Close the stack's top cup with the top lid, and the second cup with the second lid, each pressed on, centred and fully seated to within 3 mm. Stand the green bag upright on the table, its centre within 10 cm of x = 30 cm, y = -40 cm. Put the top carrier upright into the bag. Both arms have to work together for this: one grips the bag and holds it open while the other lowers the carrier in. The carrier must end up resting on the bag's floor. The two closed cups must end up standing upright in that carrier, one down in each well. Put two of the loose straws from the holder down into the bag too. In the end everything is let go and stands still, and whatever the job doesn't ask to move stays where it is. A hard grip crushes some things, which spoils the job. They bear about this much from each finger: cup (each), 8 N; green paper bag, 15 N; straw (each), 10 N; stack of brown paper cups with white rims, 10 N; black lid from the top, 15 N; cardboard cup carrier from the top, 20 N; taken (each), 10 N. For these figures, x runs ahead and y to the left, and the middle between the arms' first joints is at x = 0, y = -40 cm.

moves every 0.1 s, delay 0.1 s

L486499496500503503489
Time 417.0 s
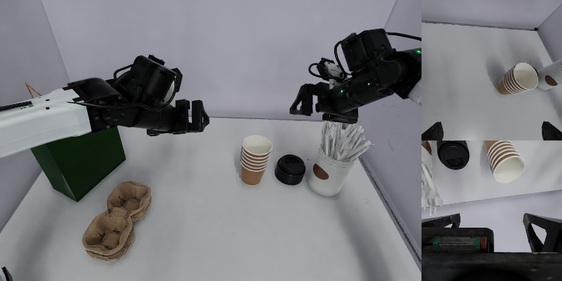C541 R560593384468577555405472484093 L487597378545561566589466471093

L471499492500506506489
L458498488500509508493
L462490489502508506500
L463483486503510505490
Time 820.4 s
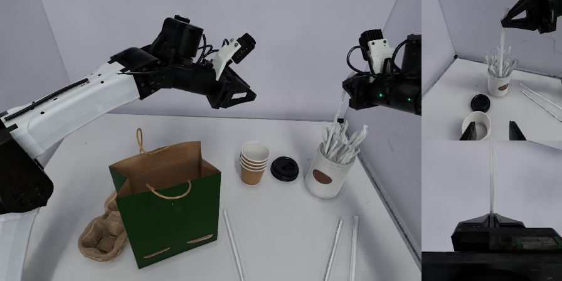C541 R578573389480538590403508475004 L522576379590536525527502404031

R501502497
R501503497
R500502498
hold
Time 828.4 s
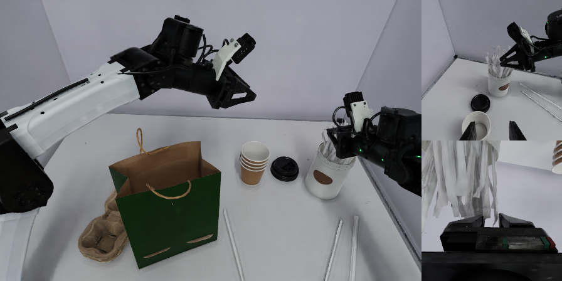C541 R581608388478538590404505474019 L522576379590536525527502404031

R500496501
R500496501
R500496501
R503489489
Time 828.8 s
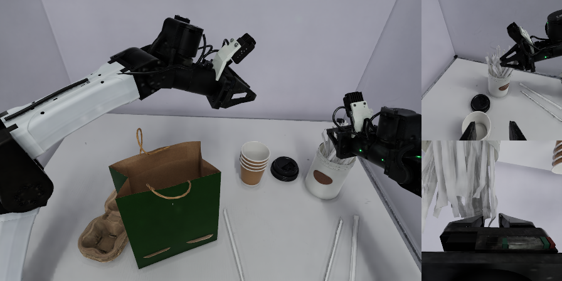C541 R581608388478538590404505474020 L522576379590536525527502404031

R506482476
R507479471
R511481462496502501500
R514491459488502501500
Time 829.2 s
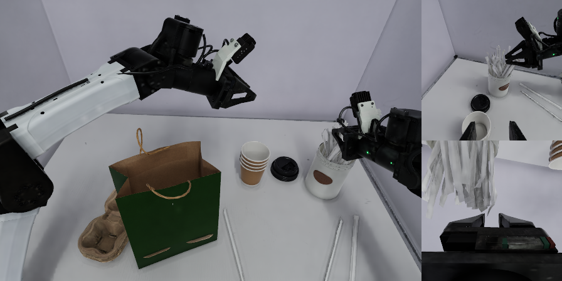C541 R582603383478535591404506474020 L522576379590536525527502404031

R513503465485502500500
R513509469479503501500
R512509472477503502500
R513512472473505503500
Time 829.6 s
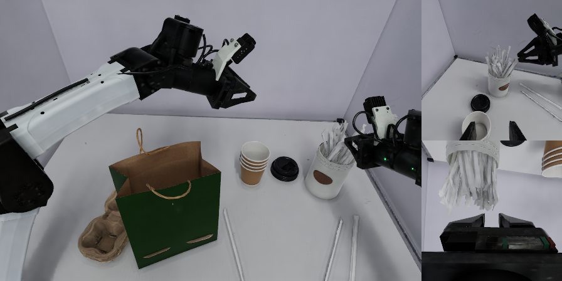C541 R586604373481546586403502477020 L522576379590536525527502404031

R514516471471506503500
R512522470469506504500
R512525469468507504500
R513523468469508505500
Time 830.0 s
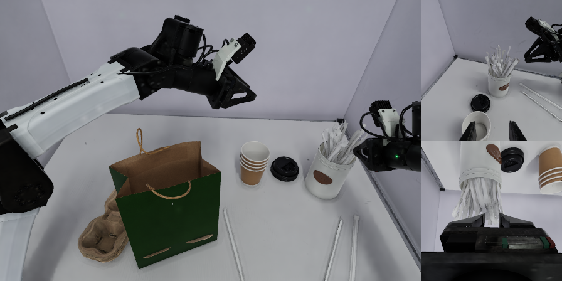C541 R591608367485566574401495484020 L522576379590536525527502404031

R512520468469509505500
R512518468470510505500
R511518468470510505500
R511518468471511506500
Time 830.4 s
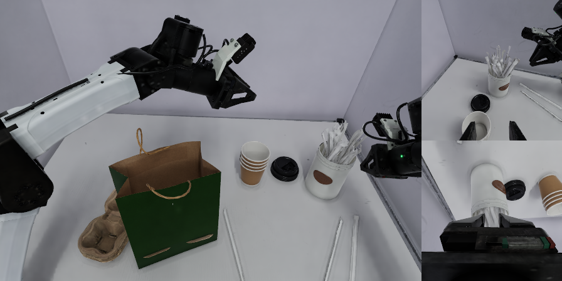C541 R595615360488584554401489495020 L522576379590536525527502404031

R511518468471512506500
R511518470472512507500
R510519471472513507500
R509523474472513507500
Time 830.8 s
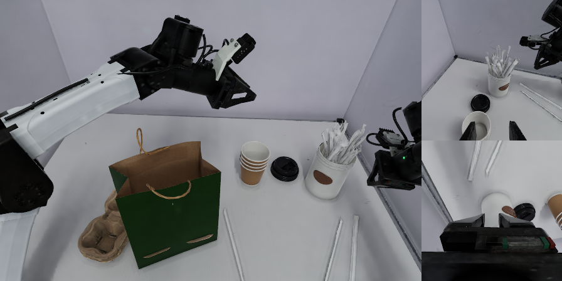C541 R600622353490595531402486511020 L522576379590536525527502404031

R508525476472512506500
R507531482474511506500
R507534487475511506500
R505527491481509505500
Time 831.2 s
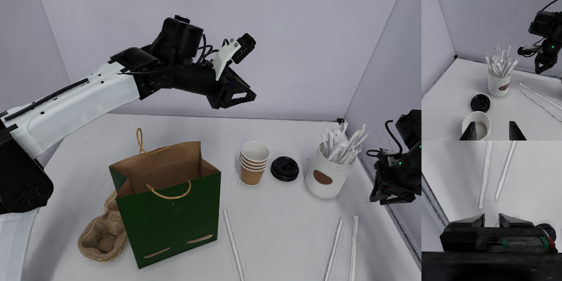C541 R603633349488599507405486526020 L522576379590536525527502404031

R503530495482507505500
R501533498484506504500
R502539501484506504500
R501532501487505504500
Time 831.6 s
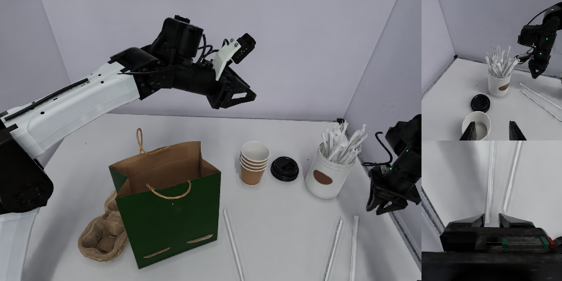C541 R605644349485598491407489535020 L522576379590536525527502404031

R503529503490504503500
R503525505492503503500
R504524506493503503500
R503520505493503503500
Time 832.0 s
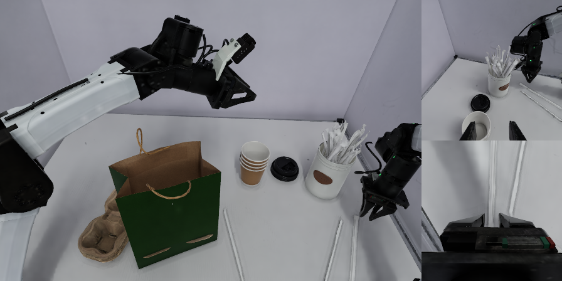C541 R606654351483597483408491539020 L522576379590536525527502404031

R503513508496502502500
R503507509
R503504510
R503502509
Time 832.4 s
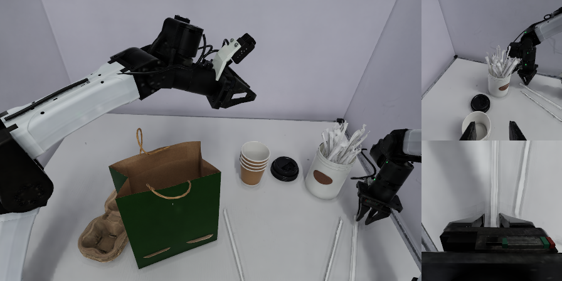C541 R607661353482596480409491541020 L522576379590536525527502404031

R503502507
R503501506
R503501506
R503501505
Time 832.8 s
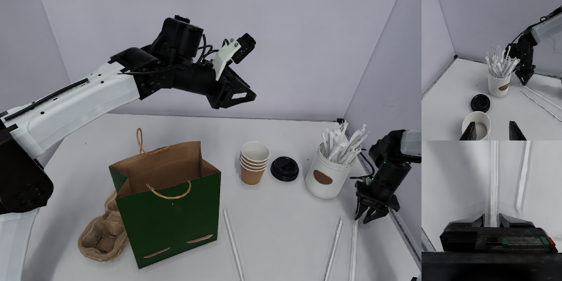C541 R608663356482596481409491541020 L522576379590536525527502404031

R502499504
R501497502
R500495500
R500494500
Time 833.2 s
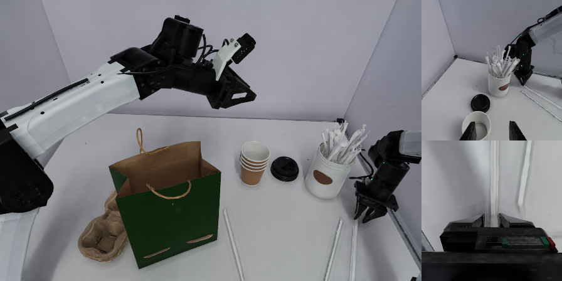C541 R609665357482597481409491542020 L522576379590536525527502404031

R500494499
R500495498497500502500
R499496494497500502500
R498498493496499502500
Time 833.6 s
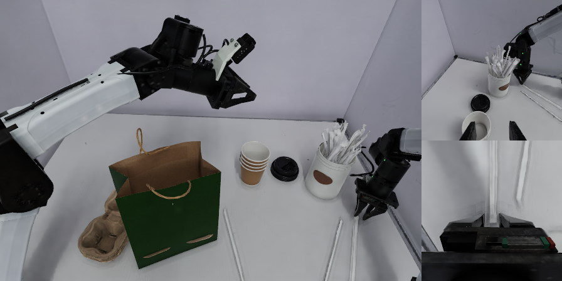C541 R609664358482597482410491542020 L522576379590536525527502404031

R498499494
R498500497
hold
hold
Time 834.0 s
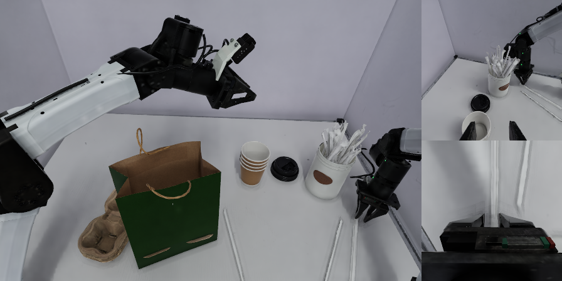C541 R609663356480596478410491542020 L522576379590536525527502404031

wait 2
R500502503
R499505505
R499507506
R499507506
R499506506502501499500
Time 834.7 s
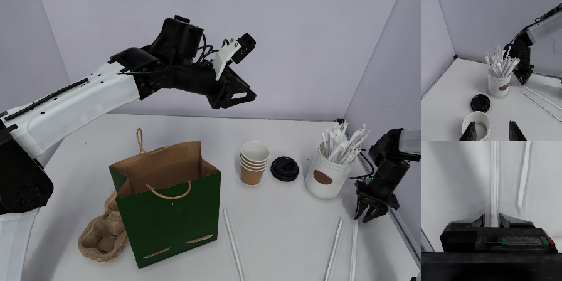C541 R609664356480595477410491542020 L522576379590536525527502404031

R500505507503501499500
R500505507504501499500
R500506506503501499500
R499507504
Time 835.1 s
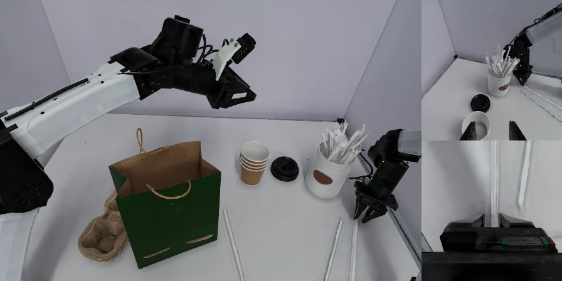C541 R609665357480595478410491542020 L522576379590536525527502404031

R499508503
R499509502
R499510501
R498510500
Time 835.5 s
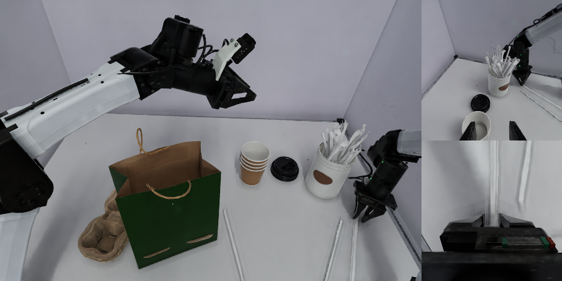C541 R609666358480596479410490542020 L522576379590536525527502404031

R498510500
R498508499
R500500500500500500500
hold
R500499500
hold
R499500500
hold
R499500500500500500487
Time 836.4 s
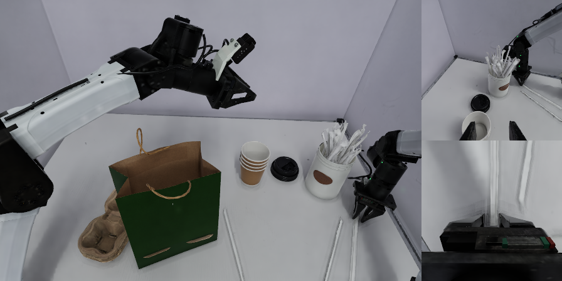C541 R609667359480596479410490541020 L522576379590536525527502404031

R499500500500500500487
R499500500500500500492
hold
hold
